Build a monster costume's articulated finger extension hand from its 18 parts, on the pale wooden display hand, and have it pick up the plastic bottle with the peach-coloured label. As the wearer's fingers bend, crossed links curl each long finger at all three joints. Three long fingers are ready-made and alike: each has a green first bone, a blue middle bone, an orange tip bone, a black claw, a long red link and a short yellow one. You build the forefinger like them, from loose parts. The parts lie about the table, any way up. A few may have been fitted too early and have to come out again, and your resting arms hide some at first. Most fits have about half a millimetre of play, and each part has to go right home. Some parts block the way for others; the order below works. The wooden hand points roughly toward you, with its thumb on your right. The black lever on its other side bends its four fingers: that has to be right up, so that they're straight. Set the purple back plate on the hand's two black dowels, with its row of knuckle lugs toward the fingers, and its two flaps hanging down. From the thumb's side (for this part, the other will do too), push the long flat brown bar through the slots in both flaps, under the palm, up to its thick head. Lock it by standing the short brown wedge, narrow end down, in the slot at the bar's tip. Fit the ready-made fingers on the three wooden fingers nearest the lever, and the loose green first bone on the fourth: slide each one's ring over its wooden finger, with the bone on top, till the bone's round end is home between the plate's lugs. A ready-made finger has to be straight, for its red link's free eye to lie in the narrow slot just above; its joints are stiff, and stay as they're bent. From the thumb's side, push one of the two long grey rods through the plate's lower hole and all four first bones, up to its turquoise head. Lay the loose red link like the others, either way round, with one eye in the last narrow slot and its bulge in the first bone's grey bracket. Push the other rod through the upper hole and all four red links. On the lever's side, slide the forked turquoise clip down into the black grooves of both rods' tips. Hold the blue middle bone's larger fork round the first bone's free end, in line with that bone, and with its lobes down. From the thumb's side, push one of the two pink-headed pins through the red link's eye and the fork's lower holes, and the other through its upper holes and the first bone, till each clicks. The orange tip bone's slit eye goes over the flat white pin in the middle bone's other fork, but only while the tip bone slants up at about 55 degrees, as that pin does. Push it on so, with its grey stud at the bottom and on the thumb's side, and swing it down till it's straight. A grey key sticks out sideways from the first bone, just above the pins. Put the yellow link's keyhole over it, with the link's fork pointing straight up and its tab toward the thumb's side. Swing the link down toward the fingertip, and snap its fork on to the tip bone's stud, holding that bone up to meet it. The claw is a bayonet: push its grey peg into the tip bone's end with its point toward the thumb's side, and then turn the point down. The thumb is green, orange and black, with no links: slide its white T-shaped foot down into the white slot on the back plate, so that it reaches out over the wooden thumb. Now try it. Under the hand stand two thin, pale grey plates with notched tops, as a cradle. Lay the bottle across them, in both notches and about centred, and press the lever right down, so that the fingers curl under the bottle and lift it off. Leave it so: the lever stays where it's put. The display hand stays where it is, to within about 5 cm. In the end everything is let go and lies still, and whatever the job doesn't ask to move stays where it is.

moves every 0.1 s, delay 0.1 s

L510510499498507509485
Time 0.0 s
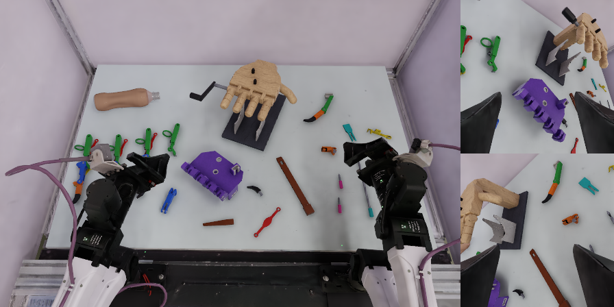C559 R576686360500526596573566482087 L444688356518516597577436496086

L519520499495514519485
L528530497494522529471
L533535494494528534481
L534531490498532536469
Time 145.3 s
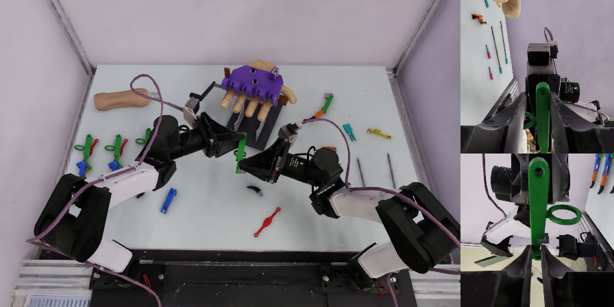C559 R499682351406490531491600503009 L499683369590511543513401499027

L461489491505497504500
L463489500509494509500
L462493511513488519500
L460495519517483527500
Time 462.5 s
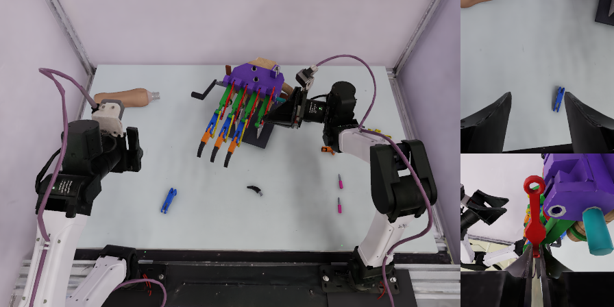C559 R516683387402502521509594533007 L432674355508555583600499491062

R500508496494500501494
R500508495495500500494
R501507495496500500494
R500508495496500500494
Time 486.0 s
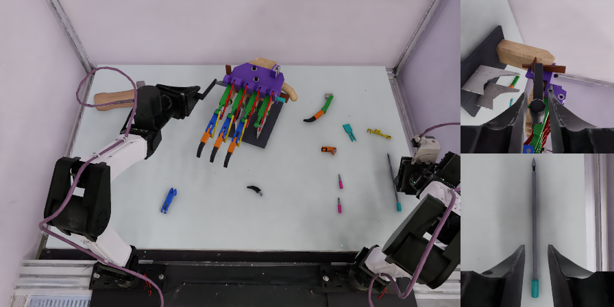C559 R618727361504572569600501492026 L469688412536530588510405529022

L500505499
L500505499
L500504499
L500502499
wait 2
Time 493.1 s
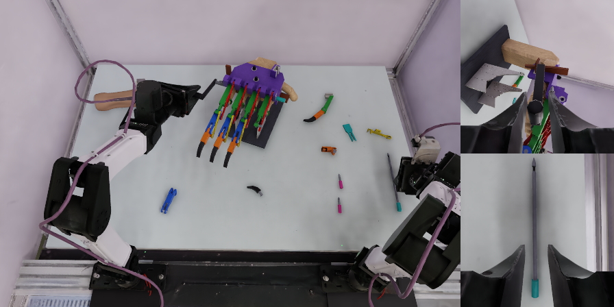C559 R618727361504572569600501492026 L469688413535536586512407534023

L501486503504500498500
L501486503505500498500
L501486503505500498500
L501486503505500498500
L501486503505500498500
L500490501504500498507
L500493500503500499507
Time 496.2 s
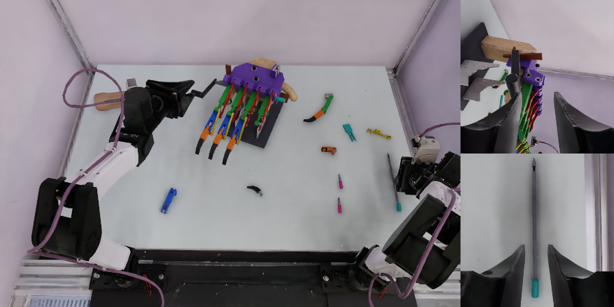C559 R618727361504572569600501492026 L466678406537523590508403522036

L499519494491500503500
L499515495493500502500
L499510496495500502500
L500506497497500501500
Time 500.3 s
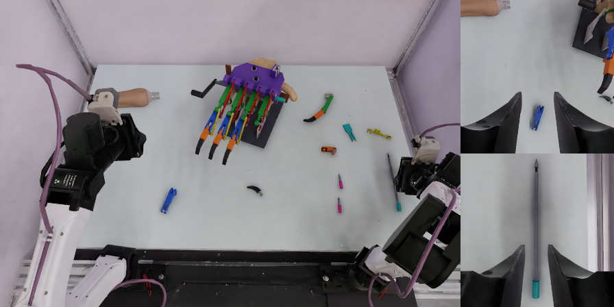C559 R618727361503572570600502494026 L436670361513547587599485494036

L488508484493503512500
L493506492494501507500
L495504495495500504500
L496502497496500502500
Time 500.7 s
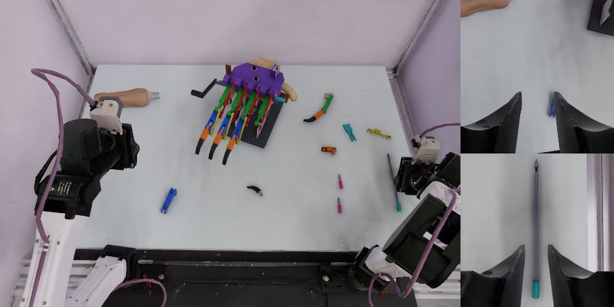C559 R618727361503572570600502494026 L433672357510551585599497490036

L497501498497500501500
L498501499
L500502499
L501502499
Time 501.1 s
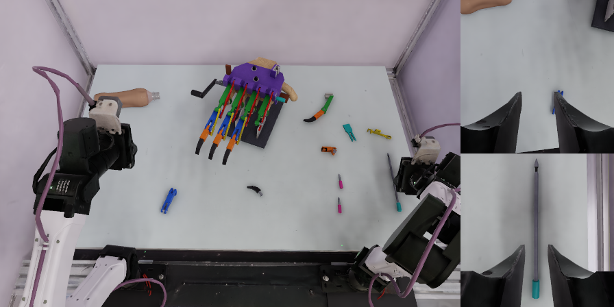C559 R618727361503572570600502494026 L432672356509553584600498490036

hold
hold
hold
hold
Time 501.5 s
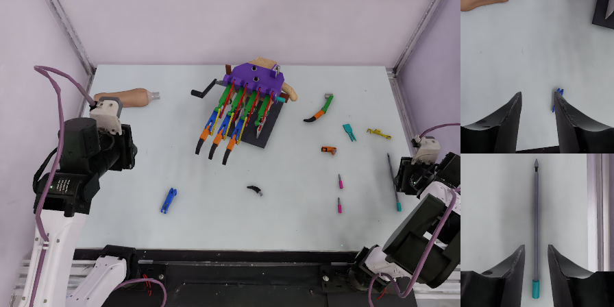C559 R618727361503572570600503494026 L432672356509554583600499490036

R500506509498501500500
R500511517497501500500
R501511517497501499500
R504506521499502498500
R508499522501503496500
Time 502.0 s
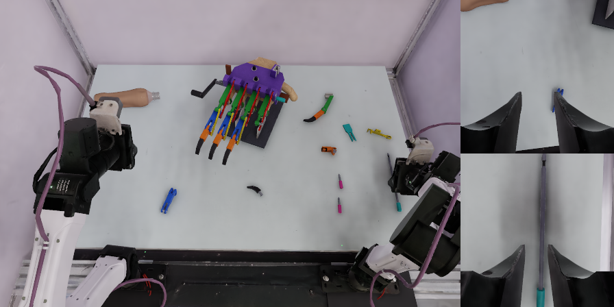C559 R616733362499575566600505495026 L432672356509554583600499490036

R510498523501504496500
R508498519501503497500
R507498516501503497500
R507498514502503497500
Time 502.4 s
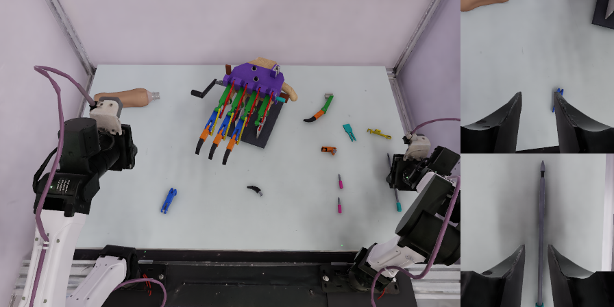C559 R617735366500576565600505495026 L432672356509554583600498490036

R506498515502503497500
R506498514502503497500
R505499513502503497500
R505500511502502497500
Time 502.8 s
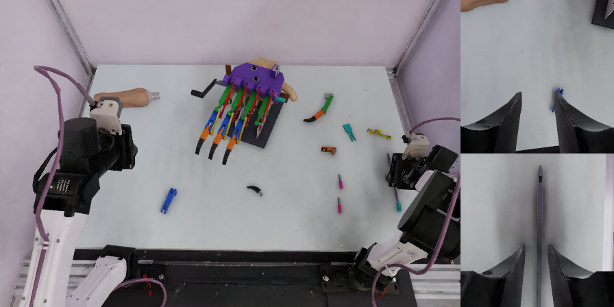C559 R618737368501576565600504494026 L432672356509554583600498490036

R504500509501502498500
R503500506
R501500504
R501500503
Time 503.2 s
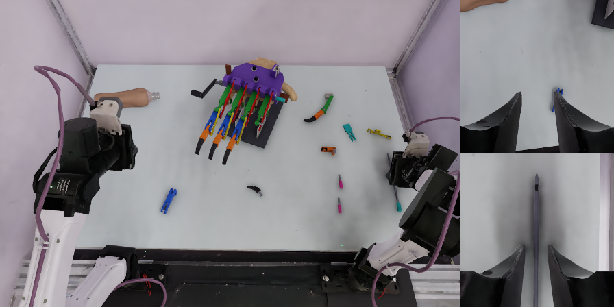C559 R619737370502574567600503494026 L432672356509554583600498490036

R501500503
R501500503
R501500503
R500500501
hold
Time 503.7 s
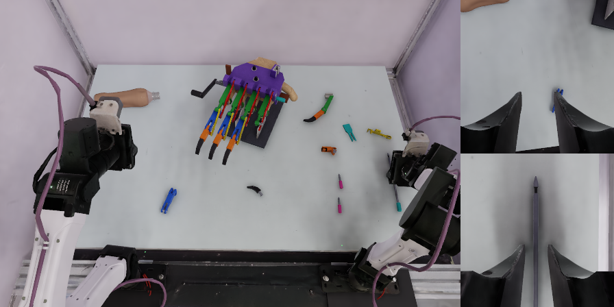C559 R619737371503575567600502493026 L432672356509554584600498490036

hold
R500500500500501500474
R500500500500500500474
R499500499500500500484
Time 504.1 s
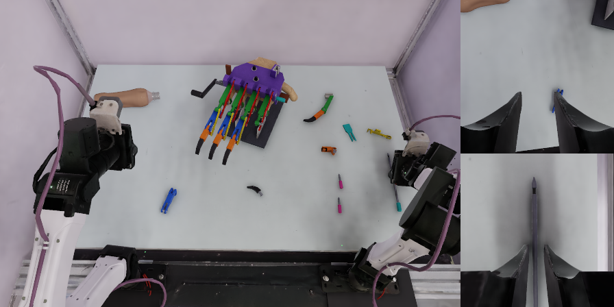C559 R619737371504575566600502492011 L432672356509554584600498490036

R499500499500499500495
R499500499500499500495
R499500499500499500495
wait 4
R499489499
R499478499
R498469499
R500462501
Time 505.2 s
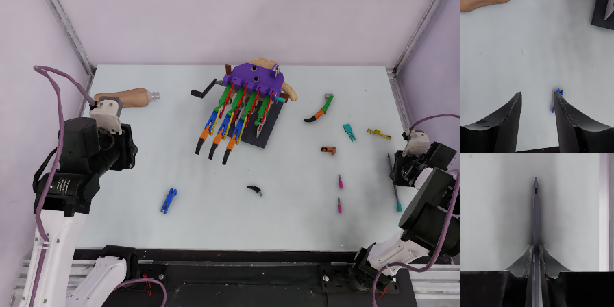C559 R618736370503576565600503491006 L432672356509554584600498490036

R502468504503500498495
R501479503
R500490501
R500492501
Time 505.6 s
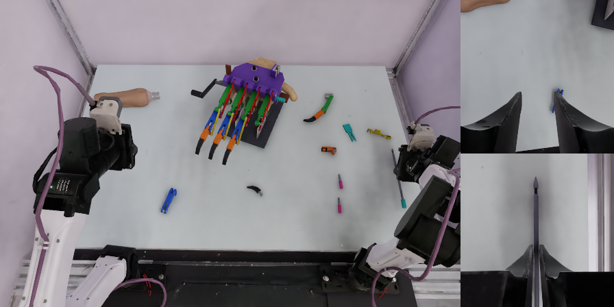C559 R618729370504576565600503491006 L432672356509554584600498490036

R502491503
R502490504
R502490504
R503490505
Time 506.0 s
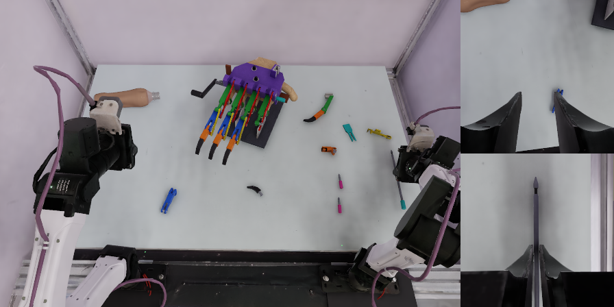C559 R618729370503576565600503491006 L432672356509554584600498490036

R502493504
R502496503
hold
hold
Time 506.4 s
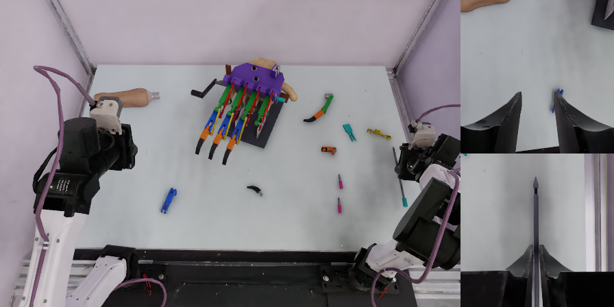C559 R619727371504575566600502492006 L432672356509554584600498490036

hold
R492493511499494500495
R485486521499488500495
R471475534499479500495
R460473539497472501495
R447476535494468503495
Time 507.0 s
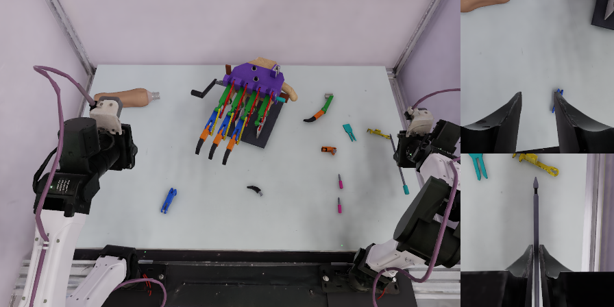C559 R615718380499572569600499503006 L432672356509554584600498490036

R440477530493466503495
R435479521492465503495
R433479516492465503495
R431480509492466503495
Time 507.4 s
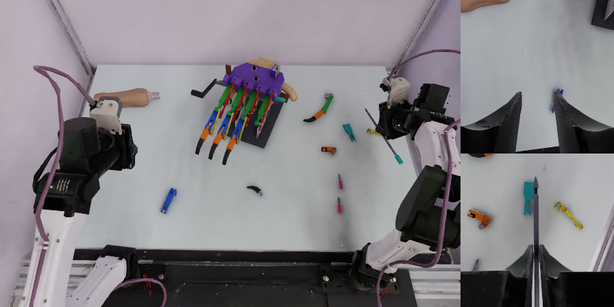C559 R598704394478572566593497535006 L432672356509554584600498490036

R429480505492466504495
R428481497492466504495
R428480493492466504495
R430482486492468504495
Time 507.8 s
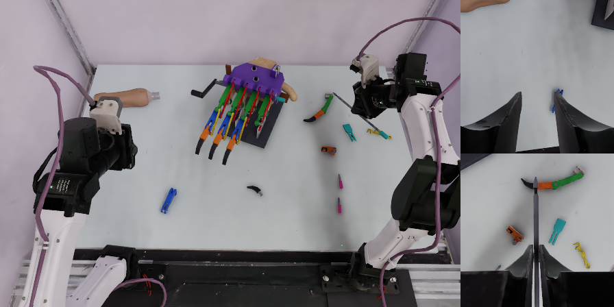C559 R577691400458572555577496564006 L432672356509554584600498490036

R432483482492469504495
R441489478492473503495
R449493477492476503495
R461499478492480503495
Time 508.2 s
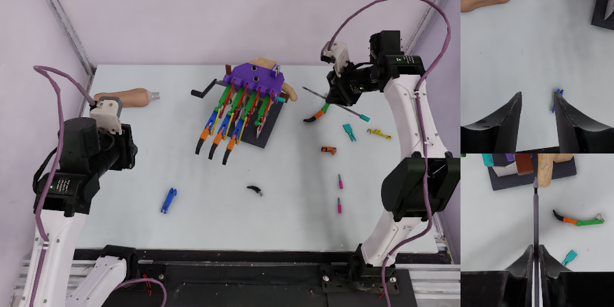C559 R556680398443571541555496584006 L432672356509554584600498490036

R469502481492483503495
R481507486492489503495
R489511490492493502495
R495514493493496502495
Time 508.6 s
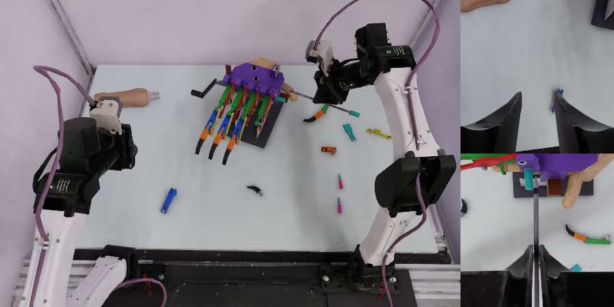C559 R547676394437571532542497591006 L432672356509554584600498490036

R497513495494497502495
R497513497494497502495
R496513497494497502495
R497512498495498502495
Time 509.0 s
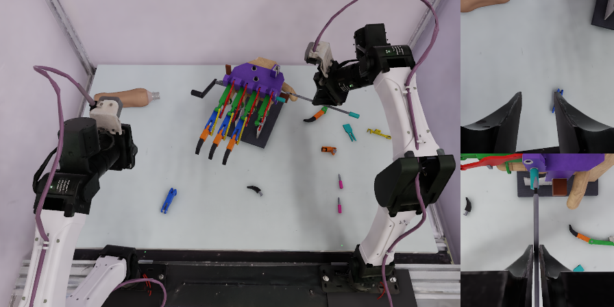C559 R547677393437572529541499591006 L432672356509554584600498490036

R498508499497499501495
R499502499
hold
hold
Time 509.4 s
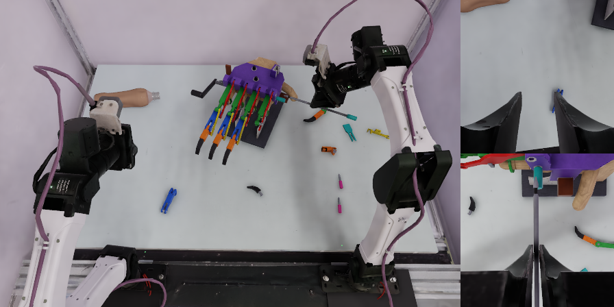C559 R546679393435572526540503592006 L432672356509554584600498490036

hold
hold
hold
hold
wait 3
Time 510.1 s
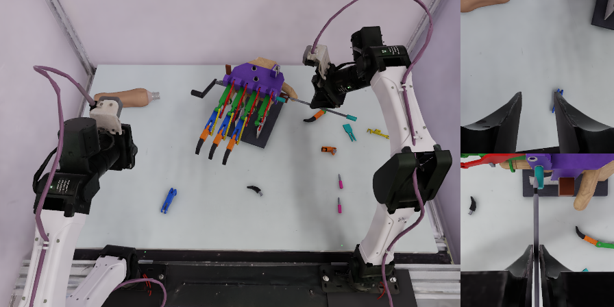C559 R546680393435572525539503592006 L432672356509554584600498490036

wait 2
R498498500
R495498500500500499495
R493498501
R491497501499500498495
R494497502
R498497503
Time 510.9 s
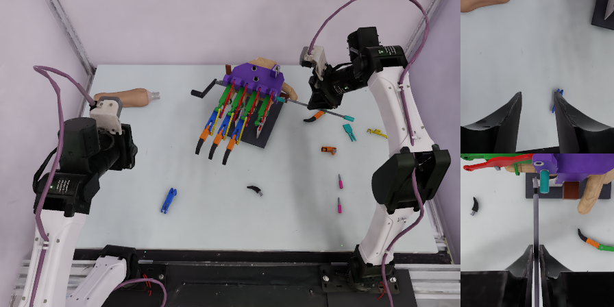C559 R543679392435572524537504593006 L432672356509554584600498490036

R501499505
R502501505499502498495
R502501505499502498495
R502501505499502498495
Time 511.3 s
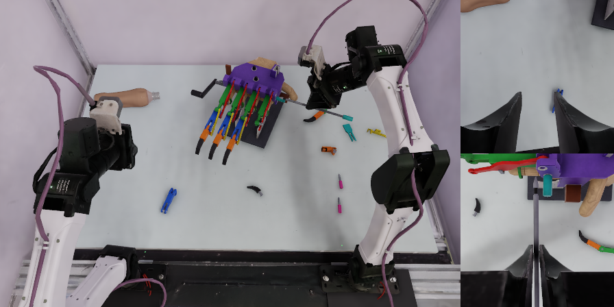C559 R543679392435572523537504593006 L432672356509554584600498490036

R502501505
R501500502
R501500501
hold
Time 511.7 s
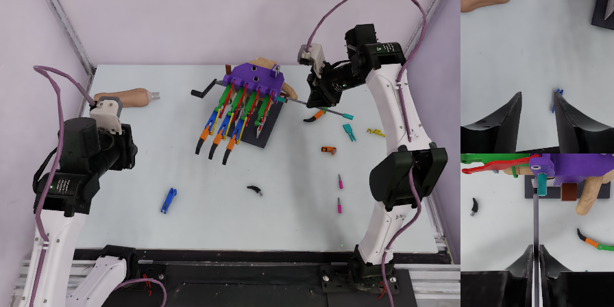C559 R543679393436573524539504592006 L432672356509554584600498490036

hold
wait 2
R497501502
R495501504
R495501503
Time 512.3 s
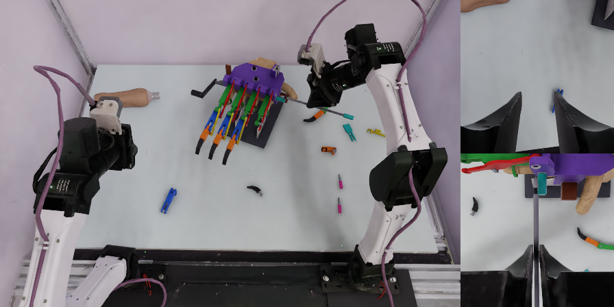C559 R543679393436574523539504592006 L432672356509554584600498490036

R497501503
R499500502
R500499502
R500499502
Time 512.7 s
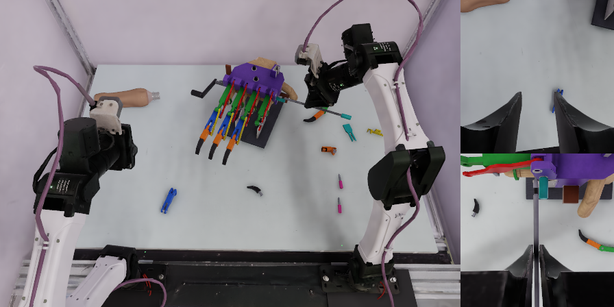C559 R542680393436574523539505592006 L432672356509554584600498490036

R500499502
R500499502
R500499503
R500499502
R500500502
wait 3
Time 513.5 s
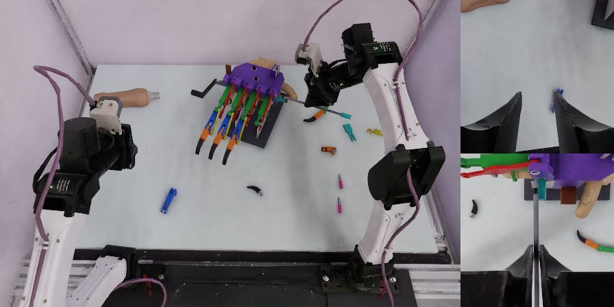C559 R542679394436573524539504592006 L432672356509554584600498490036

hold
hold
R500501500
R500502501
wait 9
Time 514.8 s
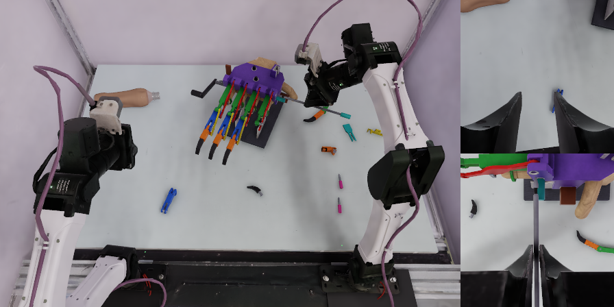C559 R542680394436573524539504592006 L432672356509554584600498490036

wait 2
R499498499
R498498499
R496498499
R495498500
R494497501
R494498502
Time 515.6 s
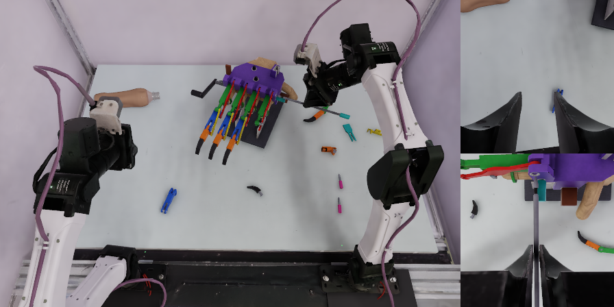C559 R541680394436574523539505592006 L432672356509554584600498490036

R494497503
R494497504
R493497504
R492497504
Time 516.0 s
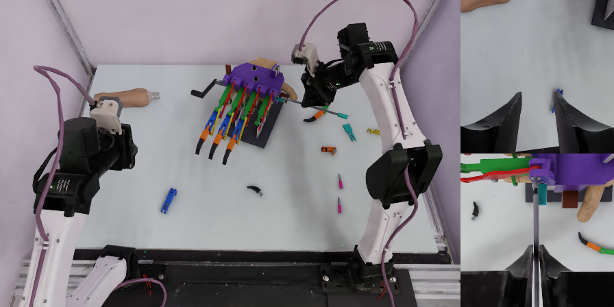C559 R540680395436574523539505592006 L432672356509554584600498490036

R493498503
R493498504
R493498504
R494498503
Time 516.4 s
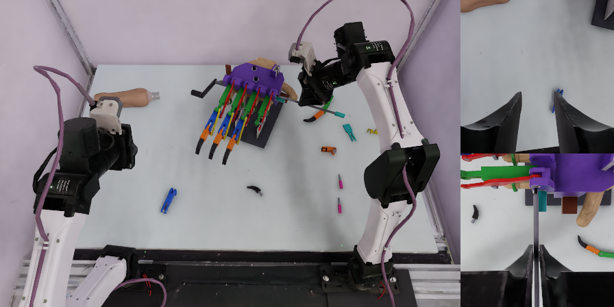C559 R538680395436573523539504592006 L432672356509554584600498490036

R494498503
R494498503
R496498503
R497498502
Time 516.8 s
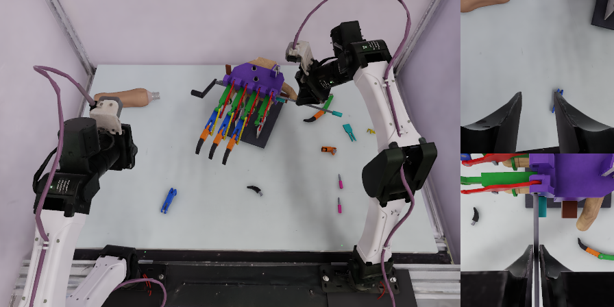C559 R536680396436574523539505592006 L432672356509554584600498490036

R499498501
R499498501
R499498501
R499498501
R499498501
R499498501
R499498501
R499498501
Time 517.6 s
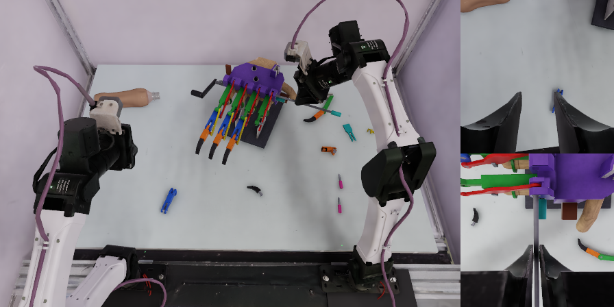C559 R536680396437574523539504592006 L432672356509554584600498490036

hold
hold
hold
hold
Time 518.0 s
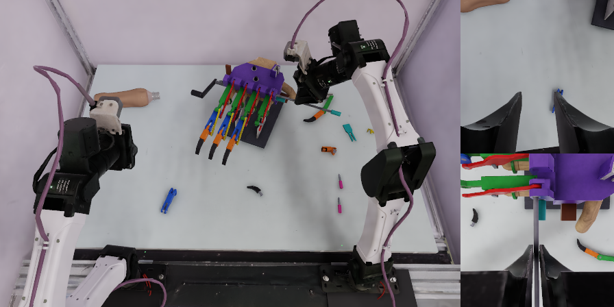C559 R536679396437574524539504592006 L432672356509554584600498490036

R498500501
R496500502
R493499503
R492499504
R492499504
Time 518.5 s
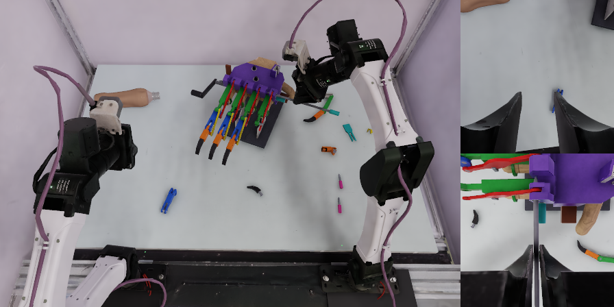C559 R534679397436574523539504592006 L432672356509554584600498490036

R492500503
R493499503
R493500503
R492499503
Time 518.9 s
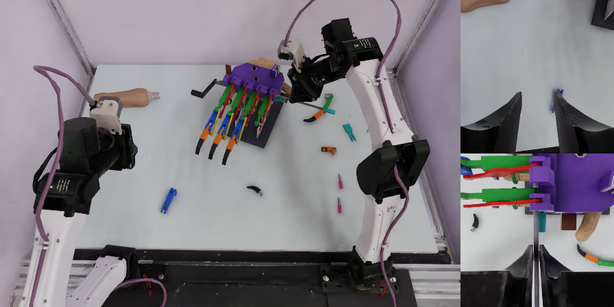C559 R532679398436574523538504592006 L432672356509554584600498490036

R492499503
R492499503
R493499503
R493500503
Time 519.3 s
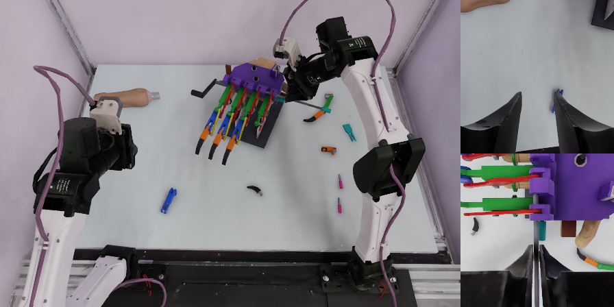C559 R529679399436574523538504592006 L432672356509554584600498490036

R493500503
R493500503
R492500504
R495500502
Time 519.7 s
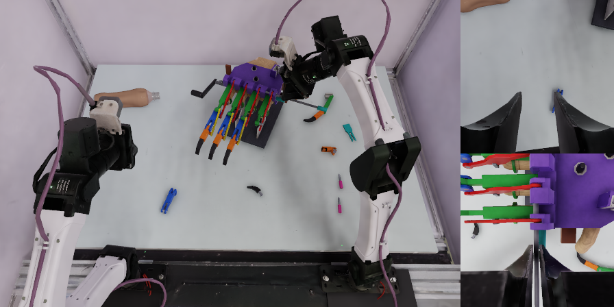C559 R527679400436573523538504592006 L432672356509554584600498490036

R498499501
hold
hold
hold
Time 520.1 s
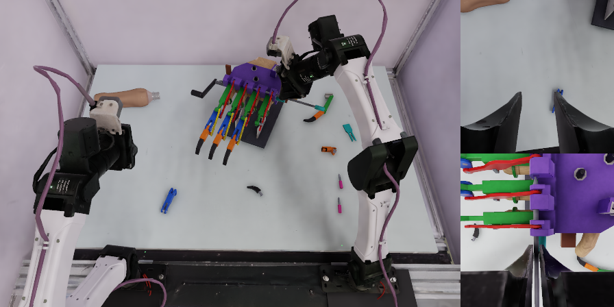C559 R526679401436573523538504592006 L432672356509554584600498490036

R501500500500501500520
R501500500500501500520
R501500500500501500518
hold
hold
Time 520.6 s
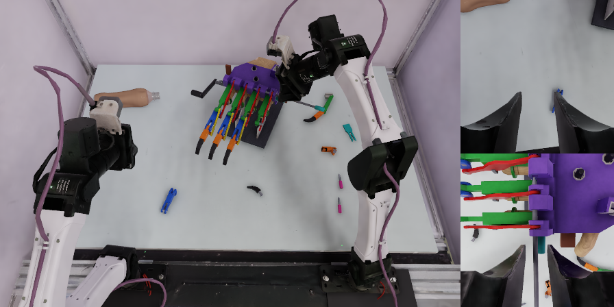C559 R526679401436573524539504592024 L432672356509554584600498490036

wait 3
R501500498
R501500498
R501499498
R501499498
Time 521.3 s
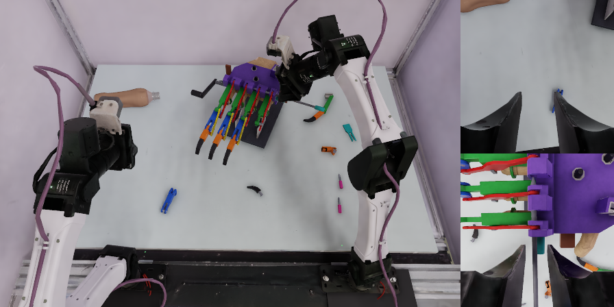C559 R526680401436573524539504592024 L432672356509554584600498490036

R501499498
R501498499
R501497499
R501497499
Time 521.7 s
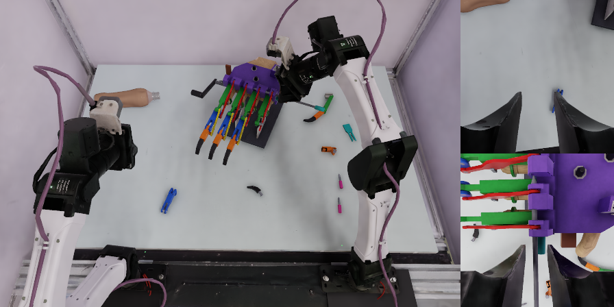C559 R526680401437574523539505592024 L432672356509554584600498490036

R501497499
R500497499
R501497499
R500497499
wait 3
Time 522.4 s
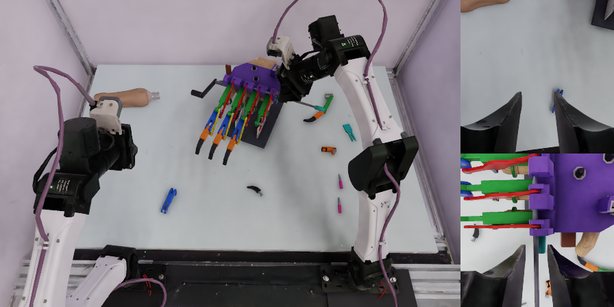C559 R526680401436573524539504592024 L432672356509554584600498490036

R513500495
R525501490
R537502484
R542499486
R534499489503497502500
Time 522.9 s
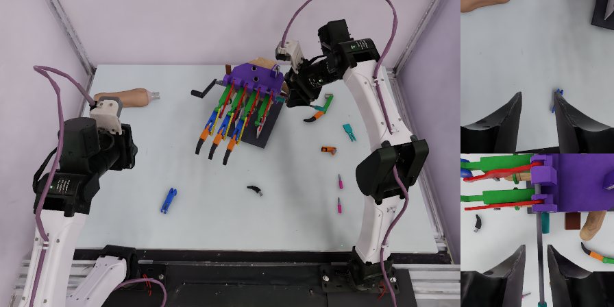C559 R534680397438575524542506591024 L432672356509554584600498490036

R525502490503495502500
R517505491501494502500
R514507492500494502500
R511506492500495502500
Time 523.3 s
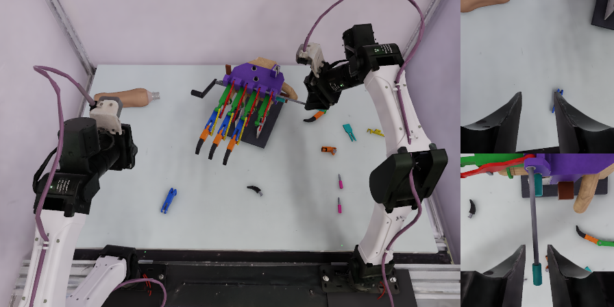C559 R544679394439574526542503590024 L432672356509554584600498490036

R508506492499496502500
R506504492499496502500
R504503493499496502500
R505504493498496502500
